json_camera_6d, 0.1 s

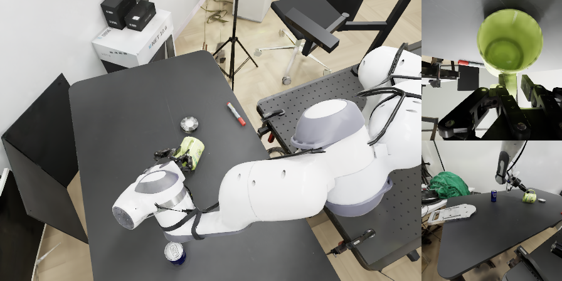R -95 37 911, 33 -42 85, -93 -32 20, 29. Camera 894, 0 -53 -85
{"arm": {"position": [-0.095, 0.037, 0.911], "rotation": [-0.188, 0.850, 0.492, -0.926, -0.321, 0.200], "gripper": 0.029}}

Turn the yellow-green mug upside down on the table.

{"arm": {"position": [-0.085, 0.027, 0.906], "rotation": [-0.240, 0.926, 0.292, -0.930, -0.306, 0.206], "gripper": 0.029}}
